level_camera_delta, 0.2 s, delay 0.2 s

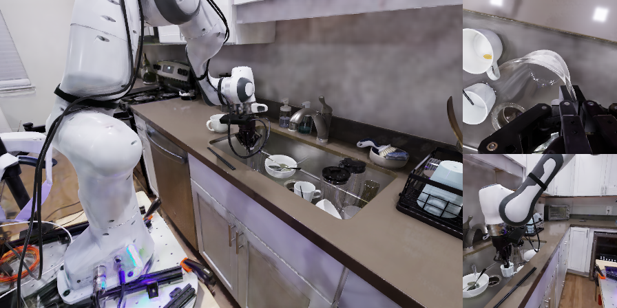R 70 438 867, 10 99 -14, -75 17 64, 7. Camera 458, -1 46 89, 100 2 0

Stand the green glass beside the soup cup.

R426411559502502497493
